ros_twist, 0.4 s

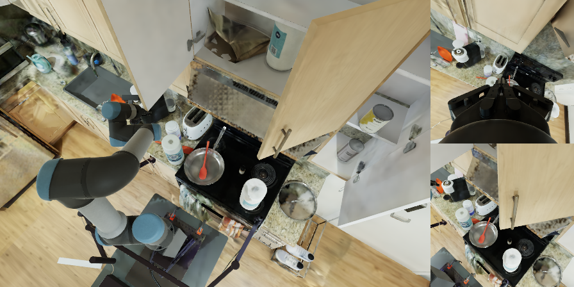R 469 361 776, 59 0 -81, 31 -92 23, 1. Camera 11 -308 1825, 40 23 -89, 49 -87 0

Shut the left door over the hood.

twist: {linear: {x: -0.140, y: -0.010, z: 0.248}, angular: {x: 0.08, y: -0.32, z: -0.25}}
gripper: {position: 0.000}
